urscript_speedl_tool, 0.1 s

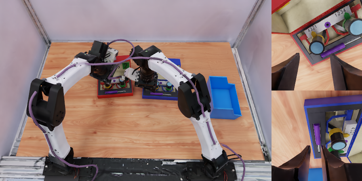R 67 860 546, -3 100 4, 15 -3 99, 20. L -170 842 593, 15 88 45, 90 7 -44, 55. Camera 942, -2 85 53, 100 2 0

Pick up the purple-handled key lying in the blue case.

speedl(in_tool([0.019, 0.009, 0.076, -0.03, 0.05, -0.03]), a=5) # right
rq_move(199) # right
speedl(in_tool([-0.007, 0.019, -0.079, 0.12, 0.77, -0.12]), a=5) # left
rq_move(131) # left
